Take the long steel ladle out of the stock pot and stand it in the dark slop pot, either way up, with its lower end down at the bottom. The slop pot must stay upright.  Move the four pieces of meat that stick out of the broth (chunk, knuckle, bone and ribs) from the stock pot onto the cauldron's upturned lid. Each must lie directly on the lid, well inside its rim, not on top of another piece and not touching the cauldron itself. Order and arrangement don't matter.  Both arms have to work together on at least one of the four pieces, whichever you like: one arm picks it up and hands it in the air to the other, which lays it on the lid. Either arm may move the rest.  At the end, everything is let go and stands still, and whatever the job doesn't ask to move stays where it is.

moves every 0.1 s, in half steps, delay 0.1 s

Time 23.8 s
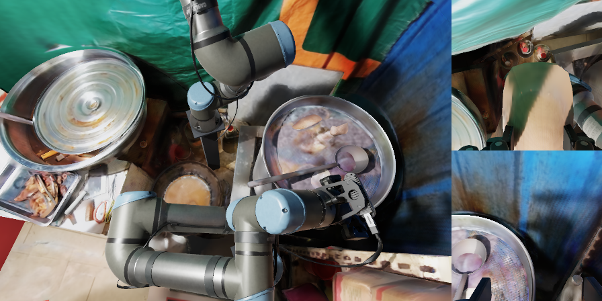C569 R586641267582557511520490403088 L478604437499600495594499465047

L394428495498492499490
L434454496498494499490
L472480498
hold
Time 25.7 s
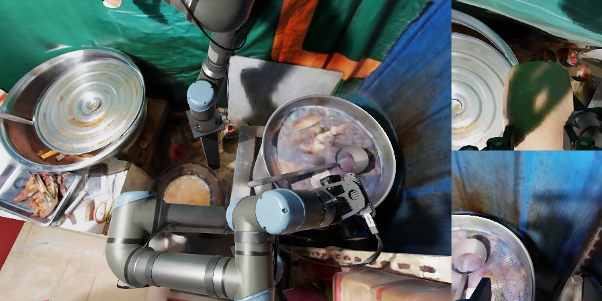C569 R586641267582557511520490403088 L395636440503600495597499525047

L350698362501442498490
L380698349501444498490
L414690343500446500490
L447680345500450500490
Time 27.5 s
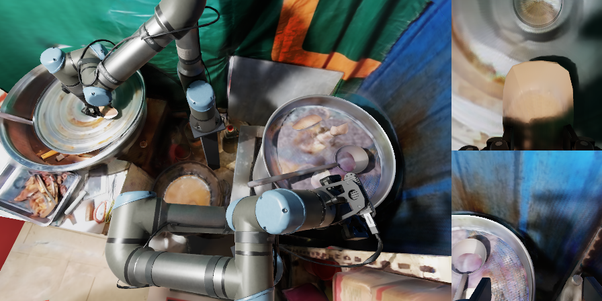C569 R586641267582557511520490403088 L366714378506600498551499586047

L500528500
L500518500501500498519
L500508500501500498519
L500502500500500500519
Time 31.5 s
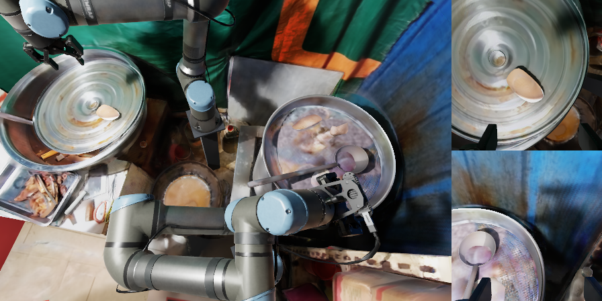C569 R583645271576563516524497403088 L368647383499600505597500523080

R422574567512486550500
R403582567508486554500
R385582557500488557500
R373582545492488556500
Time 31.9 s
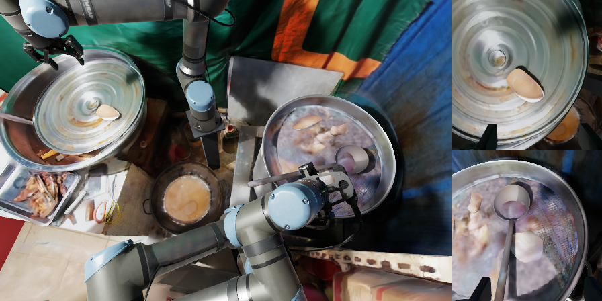C569 R568659283551581527531512406088 L368647383499600505597500523080

R367576529483490551500
R369570512477490544500
R376560495472492536500
R393548483472492527500
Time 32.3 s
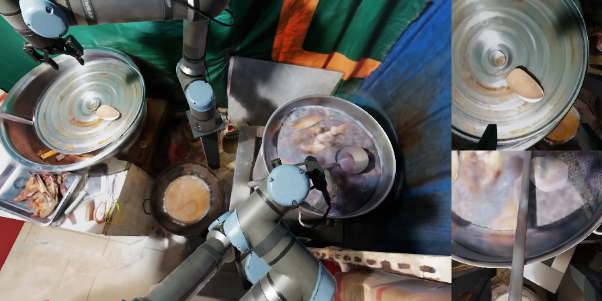C569 R543672288521596520533512406088 L368647383499600505597500523080

R411538478474494519500
R434526480479496512500
R460516486486498507500
R484506492493498501500
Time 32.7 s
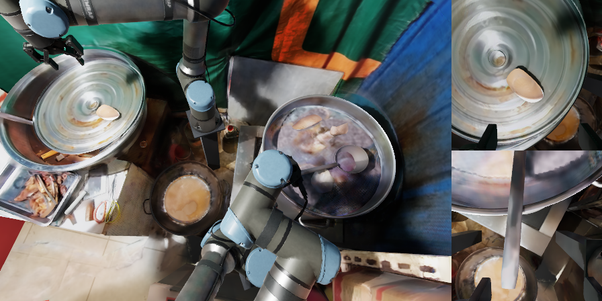C569 R528679285509599505535502406088 L368647383499600505597500523080

R496502498
hold
hold
hold
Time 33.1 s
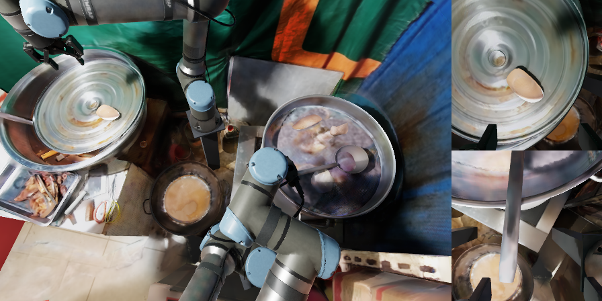C569 R527680284509600503536500407088 L368647383499600505597500523080

hold
R502518514500504500500
R504560539500510500500
R500602557501516498500
R495598548501514498500
R493554523500508500500
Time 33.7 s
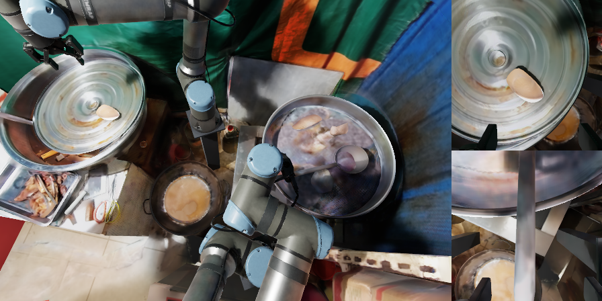C569 R527691291510599503530500404088 L368647383499600505597500523080

R497514505
hold
hold
hold
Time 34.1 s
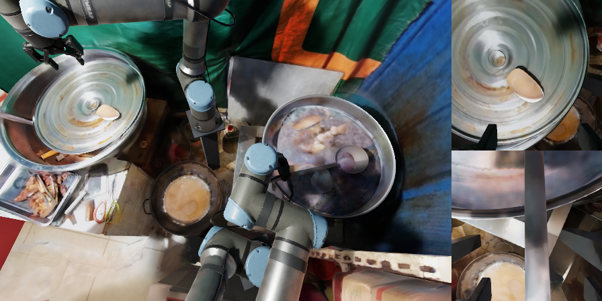C569 R527695293510599503528500404088 L368647383499600505597500523080

hold
R500500500500500500460
R500500500500500500460
R500500500500500500460
R500500500500500500460
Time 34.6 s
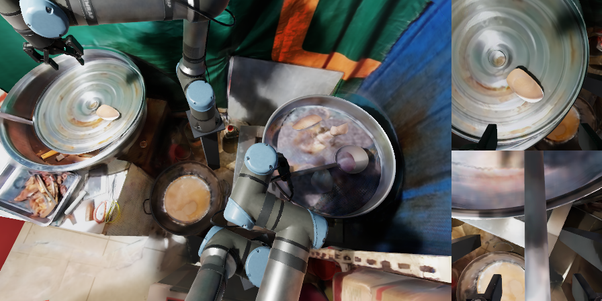C569 R527695293510599503528500404062 L368647383499600505597500523080

R500500500500500500460
R500500500500500500460
R500500500500500500465
R500500500500500500476
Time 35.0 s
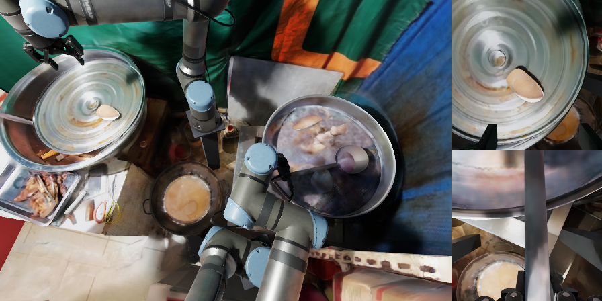C569 R526695293510599503528500404024 L368647383499600505597500523080

R500500500500500500476
R500500500500500500476
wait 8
R504480502
R508458502
R517420506496500503490
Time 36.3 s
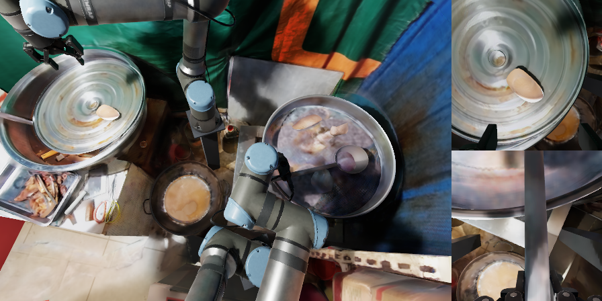C569 R527693293510599503528500404024 L368647383499600505597500523080

R522400506495498506490
R529386509489496506490
R532390508484494506490
R540392510475488502490
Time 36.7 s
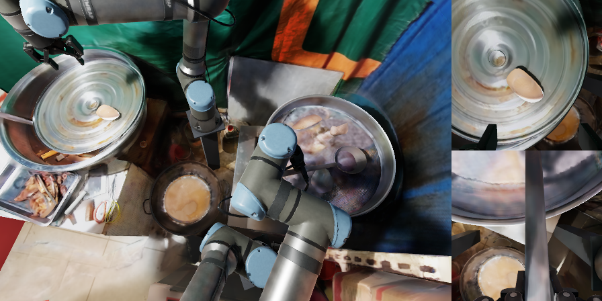C569 R531675294507600498529496404024 L368647383499600505597500523080

R546396510469484501490
R549406509463478498490
R546414510463476498490
R544424510465472499490
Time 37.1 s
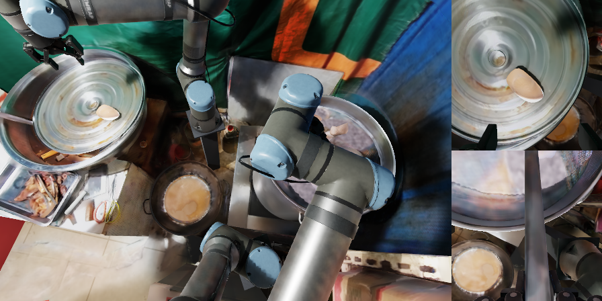C569 R539657296507597479539478411024 L368647383499600505597500523080

R541430510468470498490
R542440509467470500490
R542444509467470500490
R542448509466470502490
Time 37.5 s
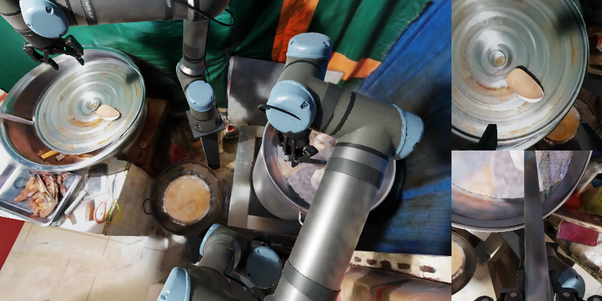C569 R547644298513591460554460426024 L368647383499600505597500523080

R540450510468470503490
R540452510467470504490
R540454510466470506490
R541458510466470506490
